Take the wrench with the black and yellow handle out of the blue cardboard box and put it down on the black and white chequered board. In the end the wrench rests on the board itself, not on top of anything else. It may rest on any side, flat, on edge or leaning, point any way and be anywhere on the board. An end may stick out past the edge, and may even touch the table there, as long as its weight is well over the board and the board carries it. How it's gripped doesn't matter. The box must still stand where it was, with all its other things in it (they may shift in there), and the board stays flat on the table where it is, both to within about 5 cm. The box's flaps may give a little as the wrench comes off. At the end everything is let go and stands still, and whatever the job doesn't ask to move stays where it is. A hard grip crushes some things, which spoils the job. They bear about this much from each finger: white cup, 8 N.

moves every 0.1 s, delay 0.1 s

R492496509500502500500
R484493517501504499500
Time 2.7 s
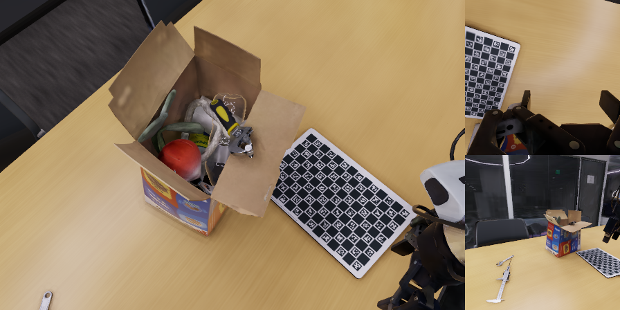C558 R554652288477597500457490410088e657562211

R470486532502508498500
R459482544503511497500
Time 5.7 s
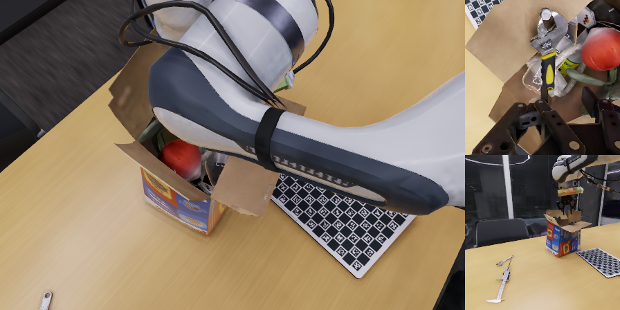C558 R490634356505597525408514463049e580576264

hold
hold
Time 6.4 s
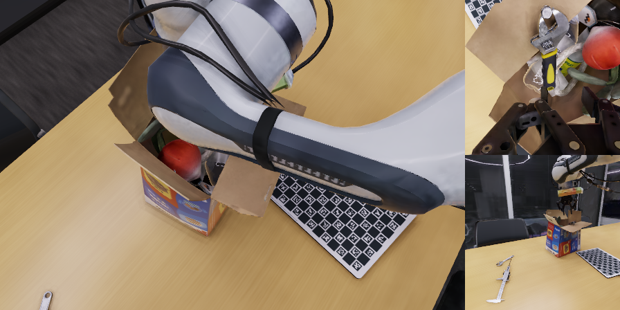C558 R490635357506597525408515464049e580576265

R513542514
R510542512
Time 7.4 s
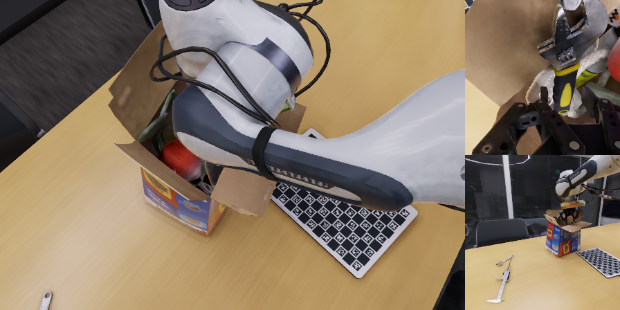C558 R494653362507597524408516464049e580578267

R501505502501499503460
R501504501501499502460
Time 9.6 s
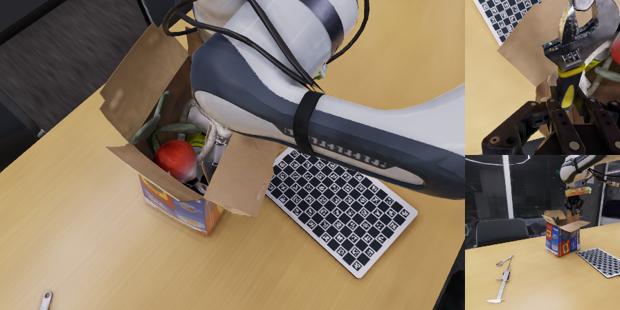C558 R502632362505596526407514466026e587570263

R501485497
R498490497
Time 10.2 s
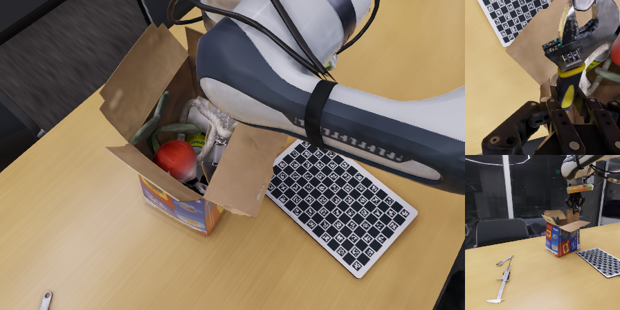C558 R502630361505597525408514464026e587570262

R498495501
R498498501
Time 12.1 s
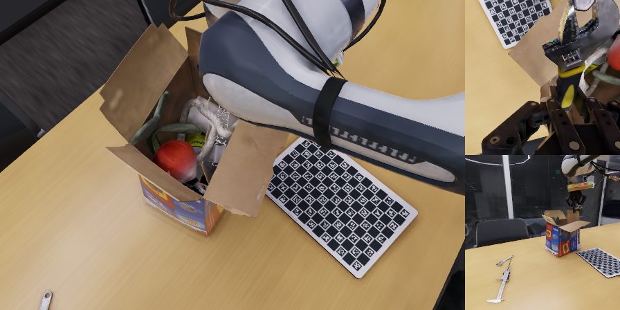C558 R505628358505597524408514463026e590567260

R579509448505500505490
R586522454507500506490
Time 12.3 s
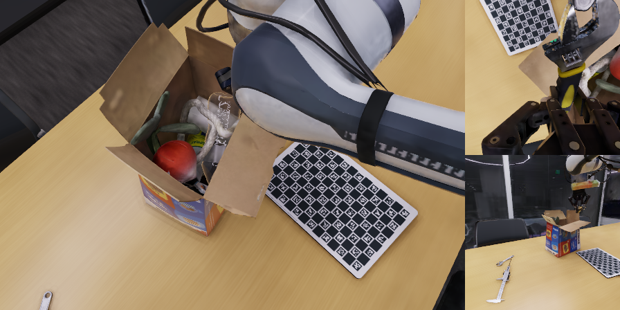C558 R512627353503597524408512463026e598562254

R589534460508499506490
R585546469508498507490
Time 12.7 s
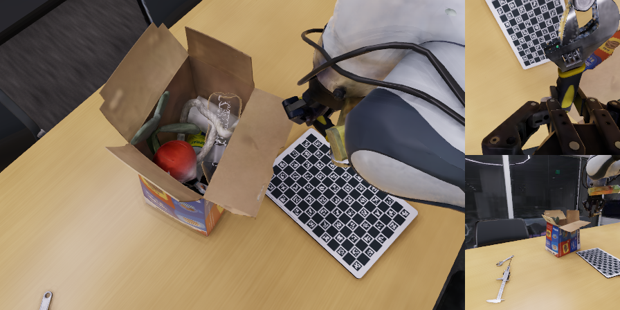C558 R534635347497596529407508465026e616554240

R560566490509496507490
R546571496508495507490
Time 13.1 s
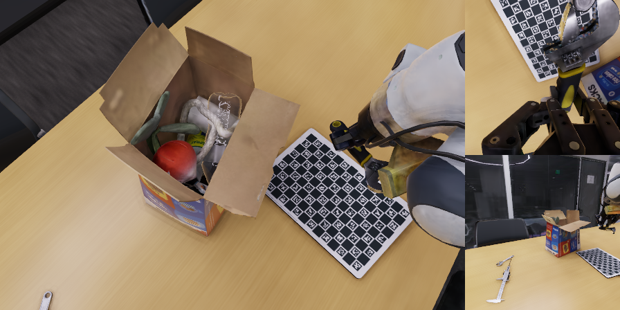C558 R551655348489593535406503465026e623553237

R511577506507496505490
R501574506505496503490
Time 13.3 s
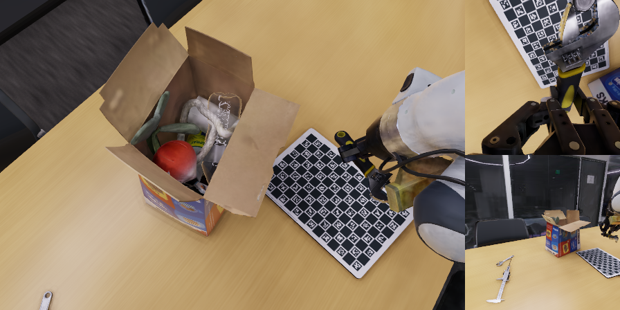C558 R554665349486591538407500464026e621554240

R495571506503496502490
R491562505503497501490
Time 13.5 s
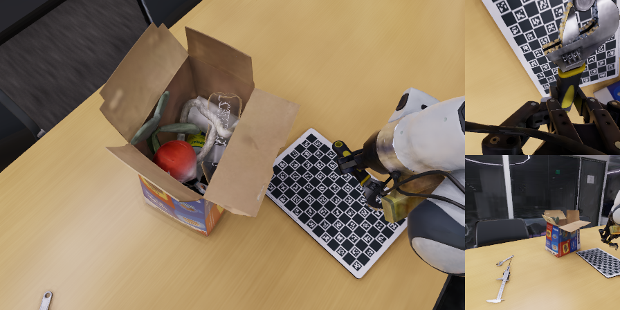C558 R555676351484591539407500463026e616555246

R490555504502498501490
R491543502
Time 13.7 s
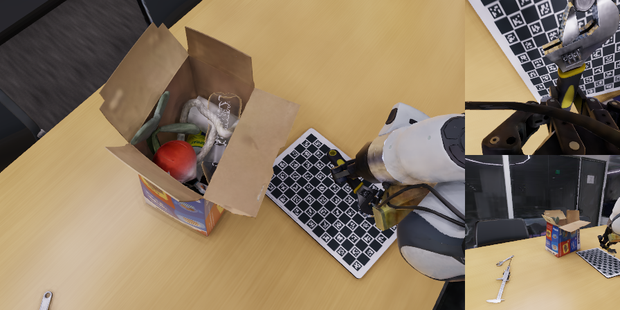C558 R555686352484590540407500462026e610558252

R489535500
R489525498
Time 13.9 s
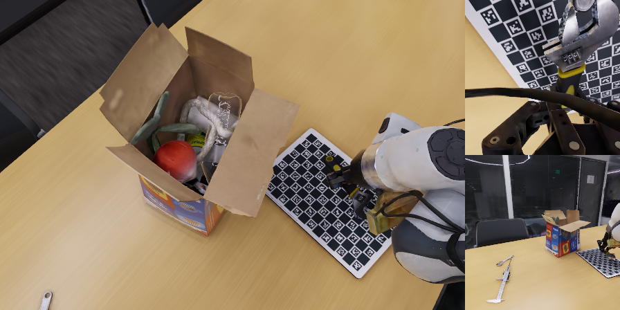C558 R555693353485590540407501462026e606560257

R490519496
R492514495
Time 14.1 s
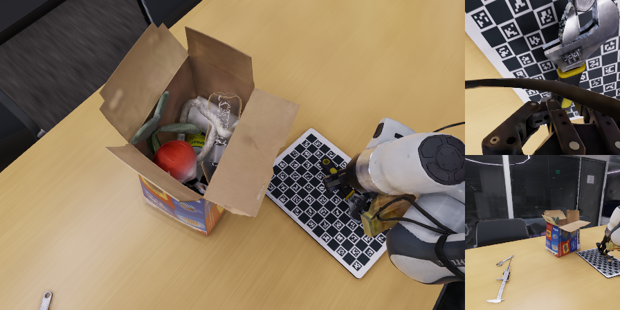C558 R554697354485590540407501462026e603562260

R494510494
R494508493
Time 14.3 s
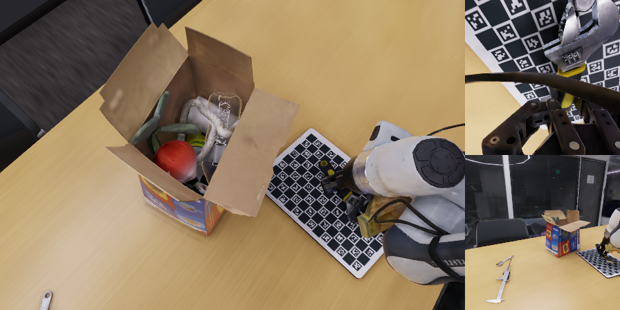C558 R553699354485590540407501462026e601563261

R494506493
R494503492
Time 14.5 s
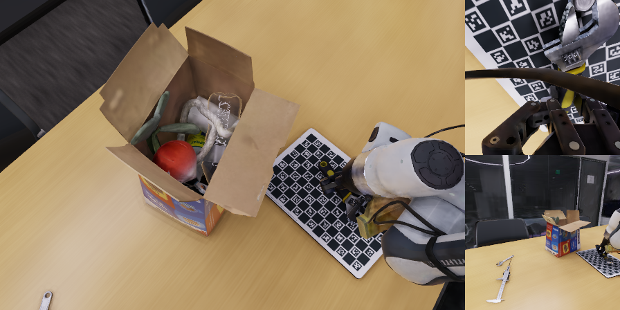C558 R553700354485590540407501462026e600564262

R495503491
R495503490
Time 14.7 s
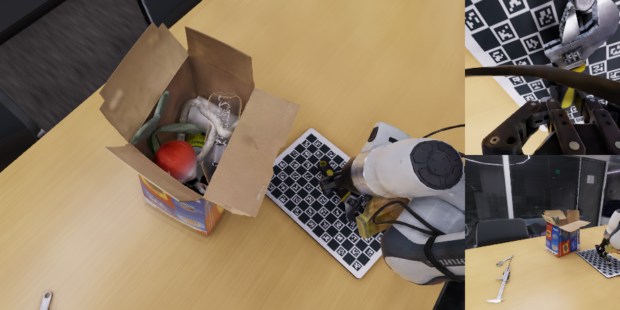C558 R553700355485590541407501462026e599564262

R496503490
R496502490
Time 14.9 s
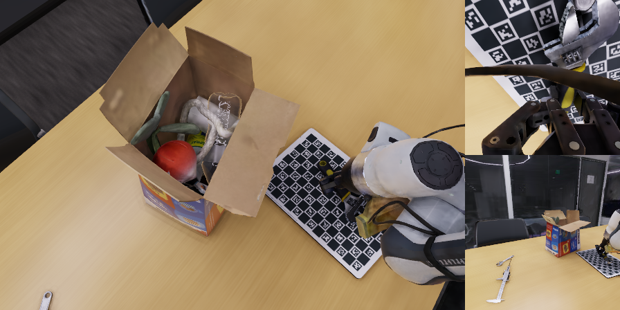C558 R553700355484590541408501462026e599564262

R497502490
R499502491
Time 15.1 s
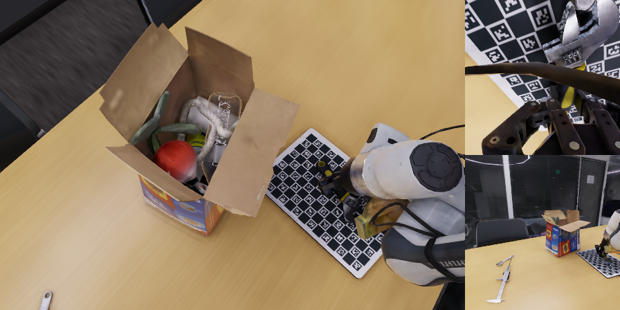C558 R552700354484590541408501462026e599565262

R500501493
R501501494
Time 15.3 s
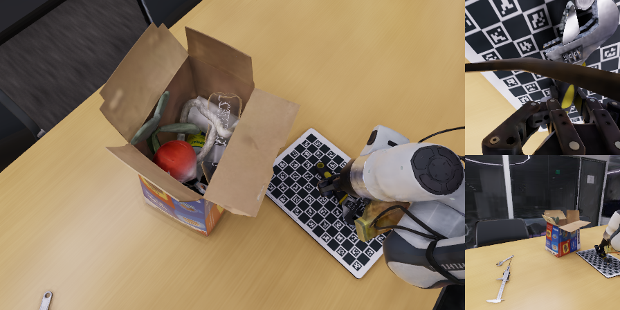C558 R552700353483589541408500461026e599565262

R502501496
R502501496
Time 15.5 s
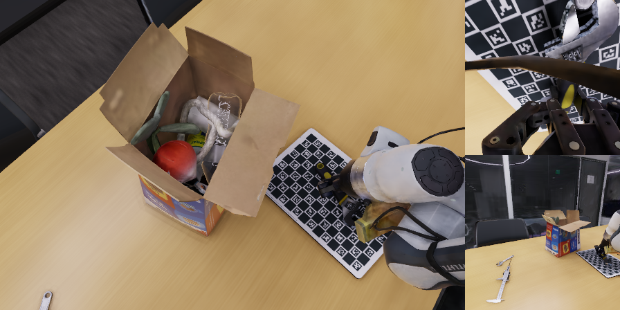C558 R552701353482589541408500461026e599565262

R502501496
R502501496
R502501497
R500500499499500499515
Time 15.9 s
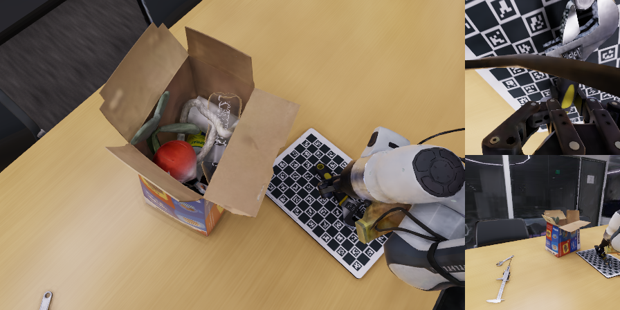C558 R552701353482589541408499461026e599564262

R499500502500500499515
R499500502500500499521
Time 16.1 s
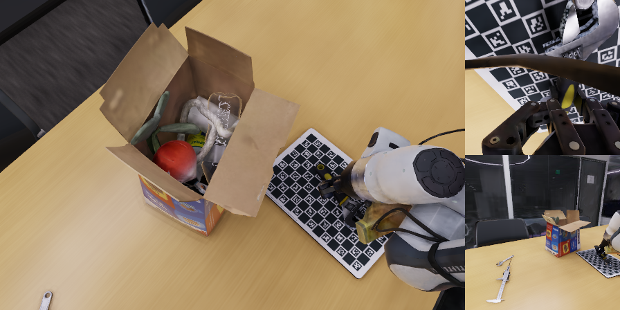C558 R552701352482589541408499461029e599564262

R498499503500500499514
R500487500500500499511
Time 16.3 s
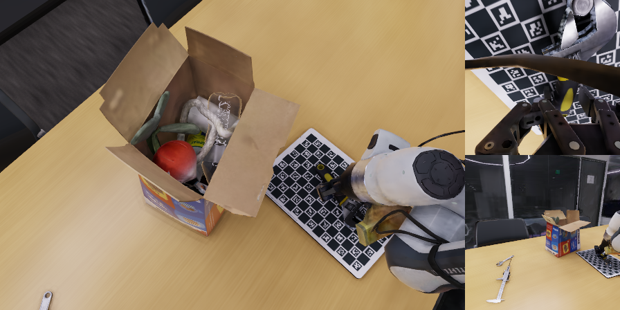C558 R552701352482590540408499461044e599564262

R503475497500500499506
R507458489500500499524
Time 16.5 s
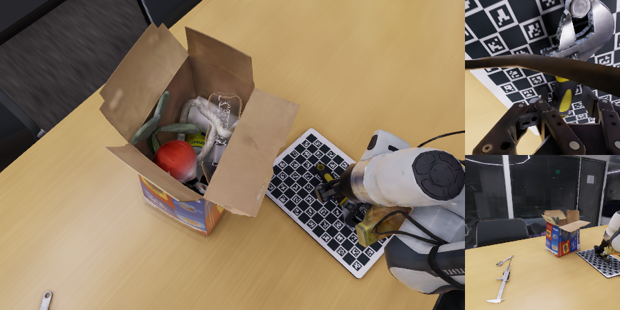C558 R552701351482590540408500461051e600564262

R510443482500500500520
R512437478500501500531
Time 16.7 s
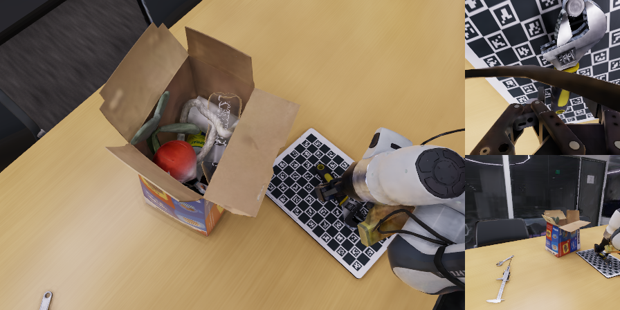C558 R552697350483590540408500460060e603562259

R512437475500501500522
R512446478500501500515
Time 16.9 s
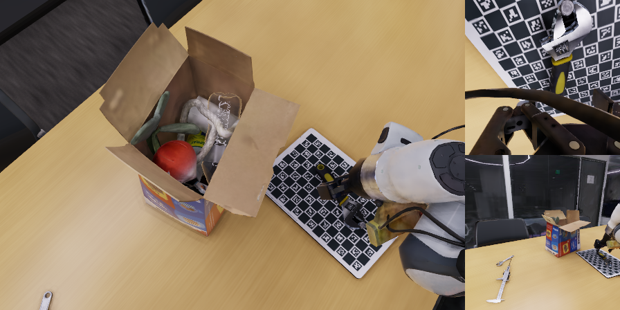C558 R553689347483590540408500460078e609558253

R510456482500501500506
R508471489
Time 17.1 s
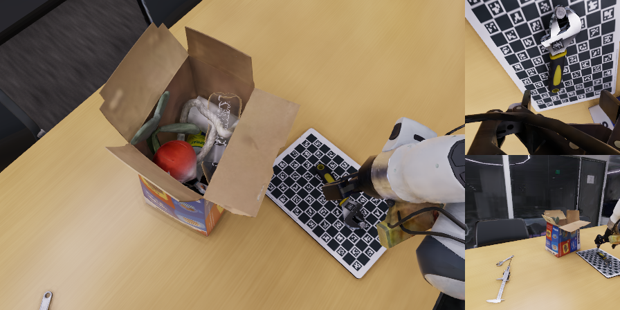C558 R555682344483590540408500461087e616555247

R505482495
R502490499
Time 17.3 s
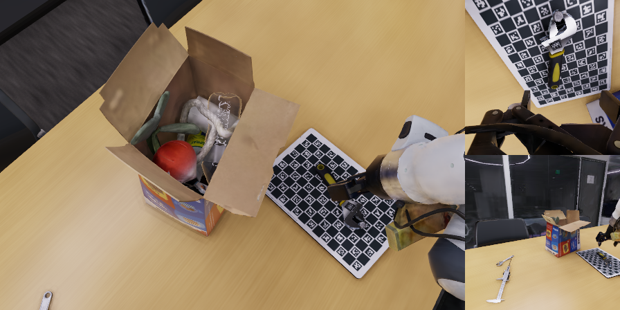C558 R556678342482590540408500461088e621554243

R501493503
R500494504
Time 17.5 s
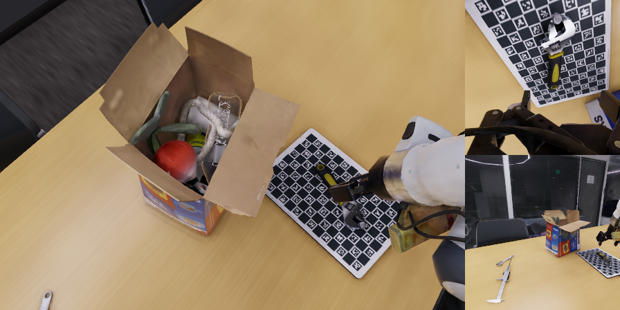C558 R556677341482590540408499461088e622554242

R500494505
R500493505
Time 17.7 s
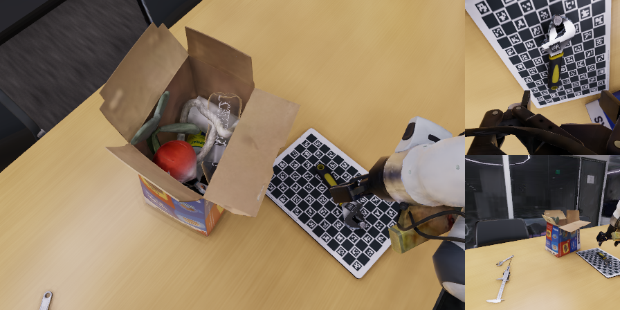C558 R556677341483590540408500461088e622554242

R499494505
R499495505
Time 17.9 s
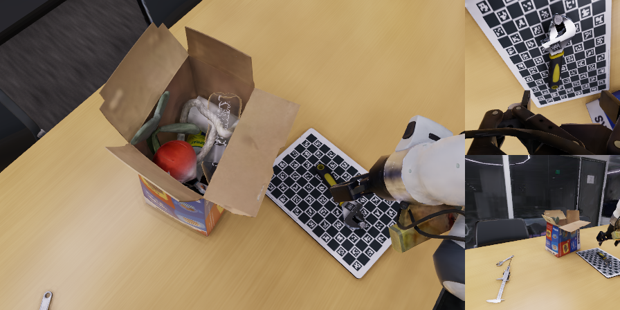C558 R556677341483590540408500461088e623554242

R499498503
hold
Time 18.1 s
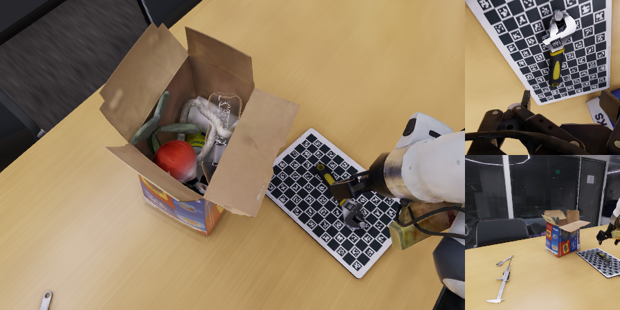C558 R556676342483590541408500461088e623554241

hold
hold
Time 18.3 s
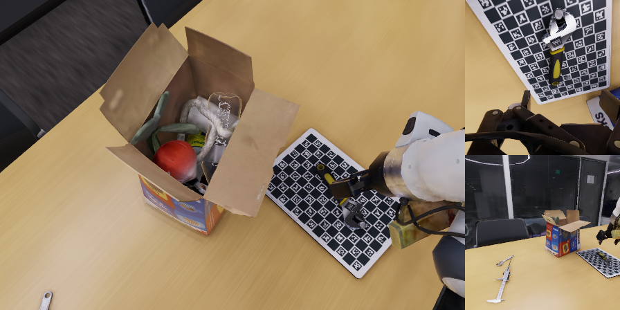C558 R556676342483590541408500461088e623554241

hold
hold
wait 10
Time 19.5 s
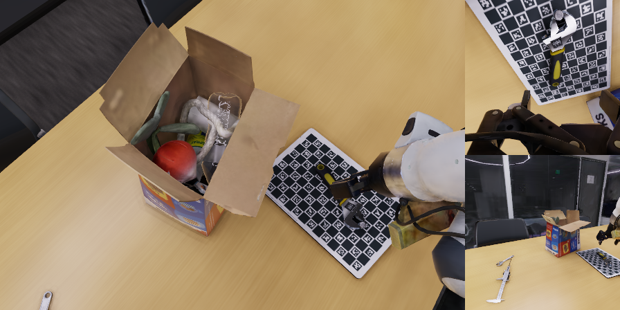C558 R556676342483590540408500461088e623554241

hold
hold
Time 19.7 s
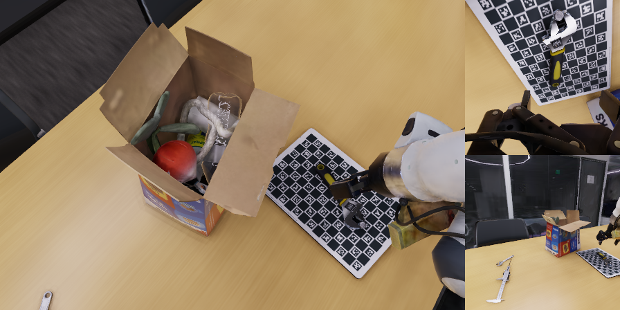C558 R556676342483590540408500461088e623554242

hold
hold
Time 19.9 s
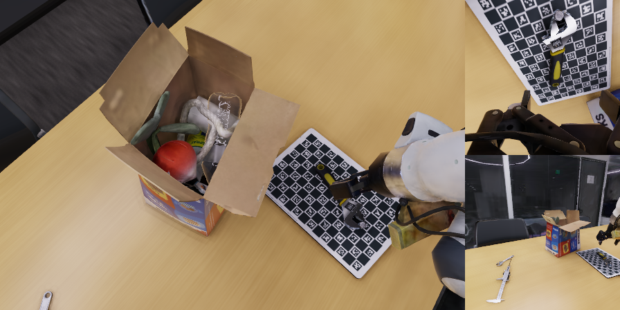C558 R556676342483590540408500461088e623554242

done
